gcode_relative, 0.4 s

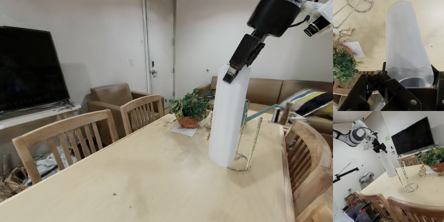R 548 150 373, 40 9 -91, -26 97 -1, 65. Camera 358 506 424, 75 -55 -36, -60 -80 -1

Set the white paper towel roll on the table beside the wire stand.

G91 G1 X-0.1 Y-0.4 Z-47.6 A-0.2 B0.1 C0.1 S25.0
